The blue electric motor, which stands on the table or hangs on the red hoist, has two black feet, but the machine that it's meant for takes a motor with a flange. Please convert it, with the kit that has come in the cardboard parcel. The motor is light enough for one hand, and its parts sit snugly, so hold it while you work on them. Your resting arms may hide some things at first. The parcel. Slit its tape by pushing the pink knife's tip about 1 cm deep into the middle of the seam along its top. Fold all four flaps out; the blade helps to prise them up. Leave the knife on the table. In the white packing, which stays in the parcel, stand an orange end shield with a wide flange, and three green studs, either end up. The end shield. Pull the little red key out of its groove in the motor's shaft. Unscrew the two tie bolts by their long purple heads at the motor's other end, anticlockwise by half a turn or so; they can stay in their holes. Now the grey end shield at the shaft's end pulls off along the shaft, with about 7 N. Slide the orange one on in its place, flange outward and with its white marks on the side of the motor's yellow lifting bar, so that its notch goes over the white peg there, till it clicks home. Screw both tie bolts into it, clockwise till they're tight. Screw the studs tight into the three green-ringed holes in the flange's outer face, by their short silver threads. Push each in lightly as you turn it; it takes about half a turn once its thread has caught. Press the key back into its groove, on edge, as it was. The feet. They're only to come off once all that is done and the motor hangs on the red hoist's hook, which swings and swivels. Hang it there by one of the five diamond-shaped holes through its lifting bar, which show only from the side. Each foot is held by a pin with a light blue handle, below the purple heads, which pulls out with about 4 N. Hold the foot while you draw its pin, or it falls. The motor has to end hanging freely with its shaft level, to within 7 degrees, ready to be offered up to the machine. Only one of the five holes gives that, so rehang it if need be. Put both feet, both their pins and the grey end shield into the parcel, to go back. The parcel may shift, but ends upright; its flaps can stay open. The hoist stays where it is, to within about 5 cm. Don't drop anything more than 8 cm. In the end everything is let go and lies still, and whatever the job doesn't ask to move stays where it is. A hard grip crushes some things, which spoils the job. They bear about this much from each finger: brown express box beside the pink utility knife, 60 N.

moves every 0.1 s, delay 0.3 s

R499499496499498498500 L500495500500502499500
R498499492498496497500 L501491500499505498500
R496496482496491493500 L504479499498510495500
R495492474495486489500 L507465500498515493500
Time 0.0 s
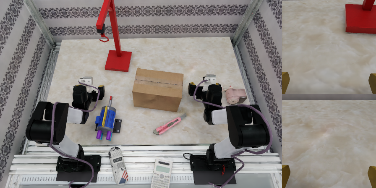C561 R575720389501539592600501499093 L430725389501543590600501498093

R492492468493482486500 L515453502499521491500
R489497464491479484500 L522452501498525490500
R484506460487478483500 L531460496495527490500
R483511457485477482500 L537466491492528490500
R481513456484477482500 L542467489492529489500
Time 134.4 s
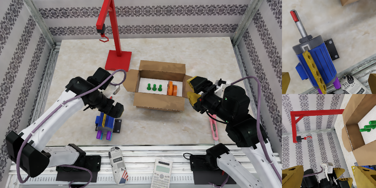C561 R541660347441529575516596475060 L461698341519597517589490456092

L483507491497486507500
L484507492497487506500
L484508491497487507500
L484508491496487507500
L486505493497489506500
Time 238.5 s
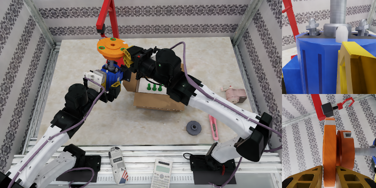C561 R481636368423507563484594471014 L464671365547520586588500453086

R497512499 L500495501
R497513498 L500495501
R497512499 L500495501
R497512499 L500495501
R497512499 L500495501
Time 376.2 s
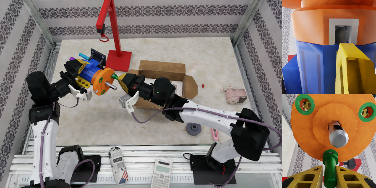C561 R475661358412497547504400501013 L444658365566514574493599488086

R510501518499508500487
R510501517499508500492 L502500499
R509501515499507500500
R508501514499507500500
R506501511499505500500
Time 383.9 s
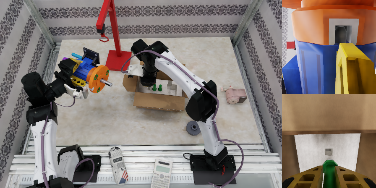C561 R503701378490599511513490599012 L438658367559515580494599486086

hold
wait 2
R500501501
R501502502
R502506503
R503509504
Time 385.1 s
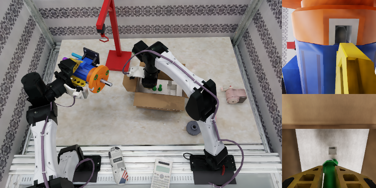C561 R505704377492599507513494599012 L438658366559515580494599486086

R499501506504500503490
R498498506504500503490
R499498505504500503490
R499496504504500503490
R499496503503500502490
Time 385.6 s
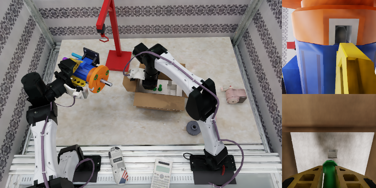C561 R505708377493600506513495599012 L438658366559515580494599486086

R500495503503500502490
R500494503503500502490
R500494503503500502490
R500494502503501502490
R500494501503500502490
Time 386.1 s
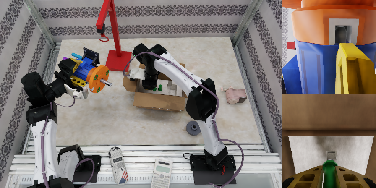C561 R505708378492599506512495599012 L438658366559515580494599486086

R500496501
hold
hold
R500502500
R500502499
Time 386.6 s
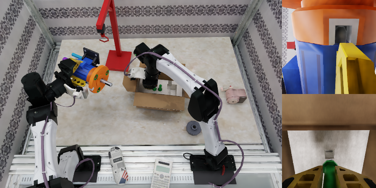C561 R505707378490599509513492599012 L438658366559515580494599486086

R501502499
R501502499
hold
hold
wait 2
R499500501
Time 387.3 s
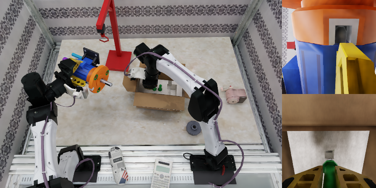C561 R505707378490599509513492599012 L438658366559515580494599486086

R498500501
R497500501
R496500502
R496503502
R496505502
R496508502
R496511502
R497514501
R497515500
R497513501
R497512501
R497509500
R500500500
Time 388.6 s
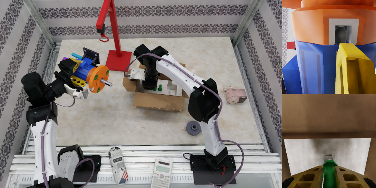C561 R505710379490599510513492599012 L438658366559515580494599486086

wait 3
R499500499
R498500499
R497500499
R496501499
R496504499
R497506500
R497508500
R498509500
R498509499
R498509500
R498509499
R498509500
R498509499
R499509500
R499509500
R500500500500500500490
R500500500
hold
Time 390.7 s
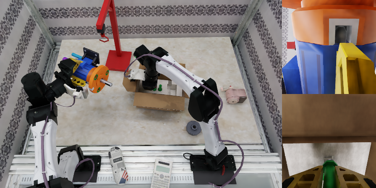C561 R505710379489599510513491599012 L438658367559514580494599486086

hold
R500500500500500500514
R500500500500500500514
R500499500500500500512
hold
hold
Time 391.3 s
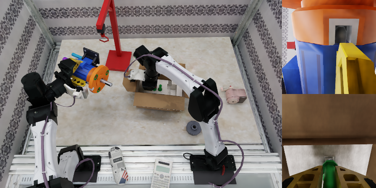C561 R505711379489599510512492599019 L438658367559514580494599486086

hold
hold
hold
hold
hold
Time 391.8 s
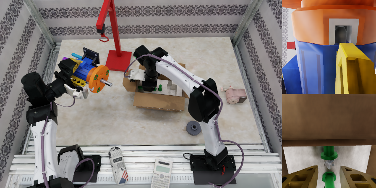C561 R505711379489599510512491599025 L438658367559514580494599486086

R502499500
R503498500
R505498500500500499505
R507497499500500499505
R511497499500500497500
R515497498500501495500
R516497498500501495500
R518498497499501494500
R519498497499501493500
R521498497499501493500
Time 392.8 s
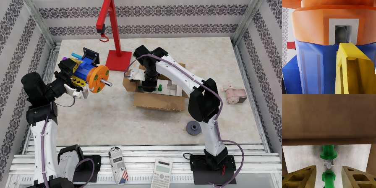C561 R505711379490599510513491599029 L438658367559514580494599486086

R519498497499501493500
R519497497499501493500
R519497497499501493500
R517497497499501495500
R514497498499500496500
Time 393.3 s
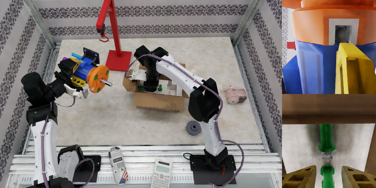C561 R508711379495599511513490599029 L438658367559514580494599486086

R513497498499500497500
R512497497499500497500
R511497497499500497500
R511497497499500497500
R510497497
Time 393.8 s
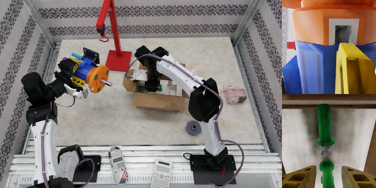C561 R510711379497599511513490599029 L438658367559514580494599486086

R507497497
R504496498
R501495499
R499496500
hold
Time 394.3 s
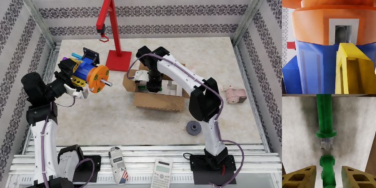C561 R512711378501600509513491599029 L438658367559514580494599486086

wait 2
R499500500
R500500499
R501500498500500500495
R501500498500500500495
R501500498500500500495
R501500498
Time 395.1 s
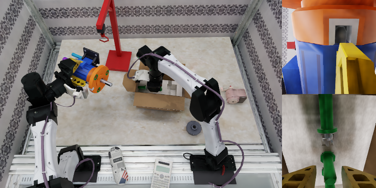C561 R513710378500600510513490599028 L438658367559514580494599486086

hold
hold
hold
hold
hold
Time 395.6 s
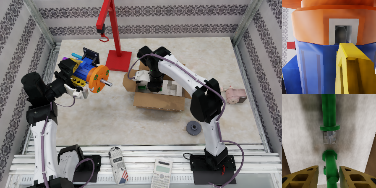C561 R513710377501600509513491599023 L438658367559514580494599486086

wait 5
R498500501
R498500501
R498500501
hold
hold
hold
R498500501
R498500501
R498500502
R498500502
R498500502
R498500502500500501495
R498500503500500501495
R498500503500500501490
R497500502500500500491
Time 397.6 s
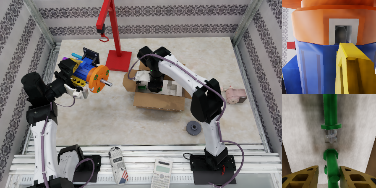C561 R514710377501600509513491599022 L438658367559514580494599486086

R498500502500500500492
R498501501500500500494
R499502502500500500495
R499502501500500500495
R499502501500500500505
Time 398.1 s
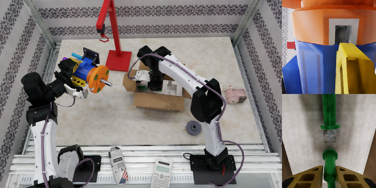C561 R513710377501600509513491599013 L438658367559514580494599486086

R499502501
R499502501
R499502501
R499502501
R499502501
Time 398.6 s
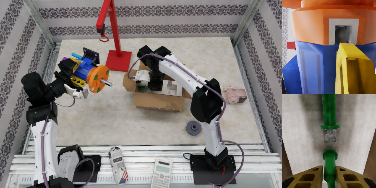C561 R513710377501600509513491599012 L438658367559514580494599486086

R499502501
R499502501
R499502501
R499502501
R499502501
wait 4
R500497500500500501490
R500495500
R500488499
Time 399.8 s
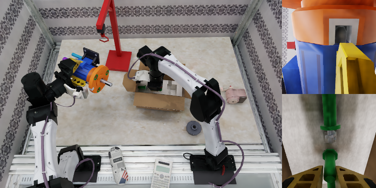C561 R513710377501600509513491599012 L438658367559514580494599486086

R499481498
R500477497
R501477495
R505487491497500498490
R509496486494500496490
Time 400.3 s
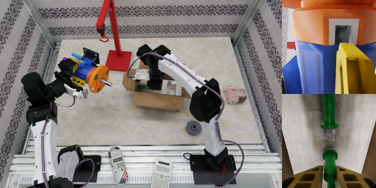C561 R512707379499599511513489599012 L438658367559514580494599486086

R512503484493500494490
R512504485493501494490
R511503486493501495490
R511503486494501495490
R510502488494501496490
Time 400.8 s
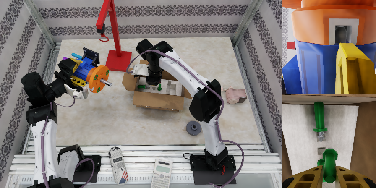C561 R510702381496599515513485598012 L438658367559514580494599486086

R508500490496500497490
R506500493497501498490
R502500495
R501499498
hold
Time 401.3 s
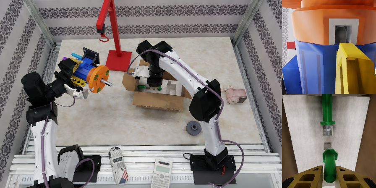C561 R512703378499599511513489599012 L438658367559514580494599486086

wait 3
R499494500
R500489500501499501490
R499480500505496502490
R498475500509494503490
R497470498514489505490
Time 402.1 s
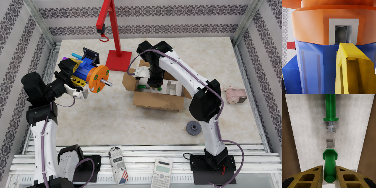C561 R513702377501600509514491599012 L438658367559514580494599486086

R495464497520485507490
R490461497525482509490
R484461502528482510490
R479464505529482511490
R476466506529482511490
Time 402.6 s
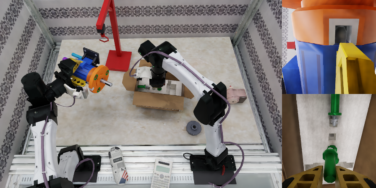C561 R514697374498599516507484599012 L438658367559514580494599486086

R474465505530482511490
R473462504531482512490
R471459503531482513490
R470457502531482513490
R469456502532483514490
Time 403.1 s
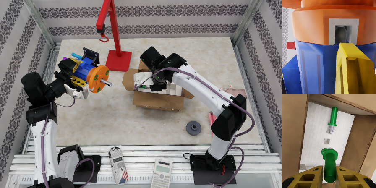C561 R510689370484591537489461591012 L438658367559514580494599486086

R468456501532483514490
R468456500532483514490
R467453500532484515490
R467452499532484516490
R468451498532484516490
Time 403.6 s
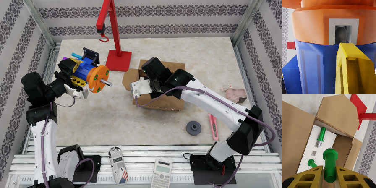C561 R503682365466577554475438574012 L438658367559514580494599486086

R469450497532484517490
R469449496533484517490
R470449496533484518490
R470448495532483519490
R471447495532482520490
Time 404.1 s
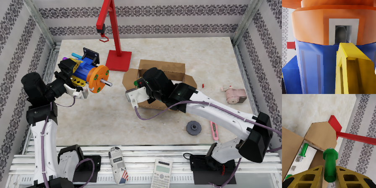C561 R494677362448559562468419549012 L438658367559514580494599486086

R473446493531482520490
R477448492526485518490
R480449492525485518490
R483450491524486518490
R484456491524485517490
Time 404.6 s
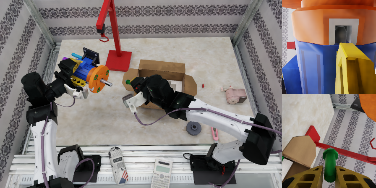C561 R486674361433538564468408522012 L438658367559514580494599486086

R489460493520489515490
R489460494522488516490
R489462495523487516490
R491467497521488514490
R492470498519490513490
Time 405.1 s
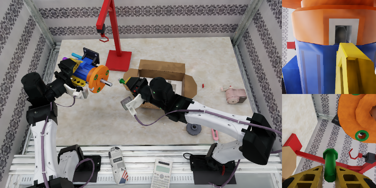C561 R481669359422522559474403502012 L438658367559514580494599486086

R494472497517491512490
R496474497525493504490
R499476498534495497490
R500477498530496497490
R501479499523497500490
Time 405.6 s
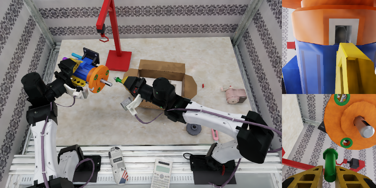C561 R478666358415509552481403486012 L438658367559514580494599486086

R501481500515498504490
R501481500512498506490
R501482500510499507490
R501482500509499507490
R501483500507499506490
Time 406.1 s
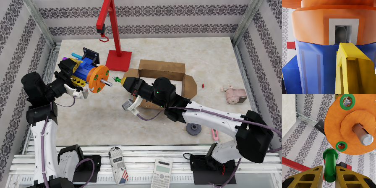C561 R477664358414506550474409467012 L438658367559514580494599486086

R501483499506499506490
R501485499505499506490
R500488499503500505490
R500491500502500503490
R500495500
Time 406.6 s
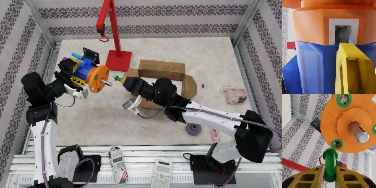C561 R477662358413502549477411461012 L438658367559514580494599486086

R500498500
hold
hold
hold
R498500501
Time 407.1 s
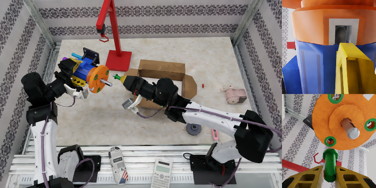C561 R477660358413497549480411459012 L438658367559514580494599486086

R496499501
R493499502
R491498502
R490495502
R490490502
R491487503
R493487502
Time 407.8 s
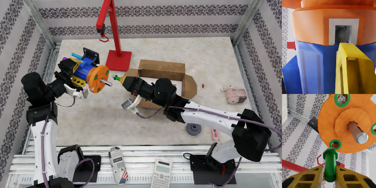C561 R476663359413500549478411460012 L438658367559514580494599486086

R495488500
R496488500
R496488500
R496488499
R497490499
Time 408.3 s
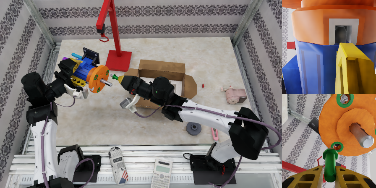C561 R475663360413500549478411460012 L438658367559514580494599486086

R498495499
hold
hold
hold
hold
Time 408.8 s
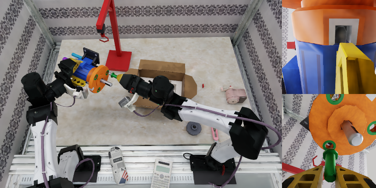C561 R474660359413497548480411459012 L438658367559514580494599486086

hold
hold
hold
R499502500
R499502500
